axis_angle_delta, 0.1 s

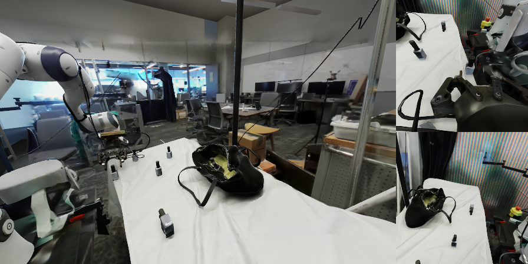R 282 322 50, -12 -81 -57, -99 13 2, 66. Camera 319 -472 435, 51 81 -30, 84 -54 -4

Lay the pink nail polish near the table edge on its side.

position: 0.0 -3.0 -2.3; rotation: 0.08 -0.59 0.81 1.4; gripper: 6.5
